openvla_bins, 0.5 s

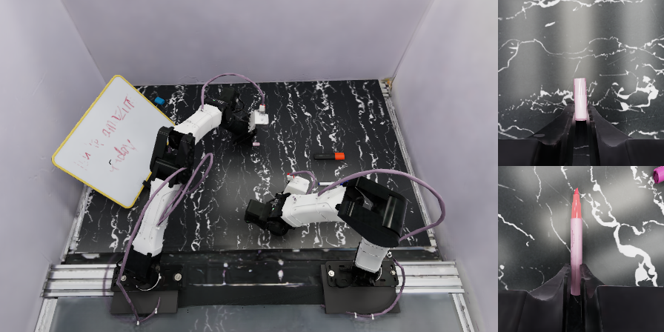R 121 148 1018, 29 -22 93, 92 34 -21, 10. L 9 -85 1155, 72 35 59, 0 86 -51, 11. Camera 970, 0 -51 -86

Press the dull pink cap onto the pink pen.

137 92 108 129 105 87 0 142 87 101 175 145 131 0
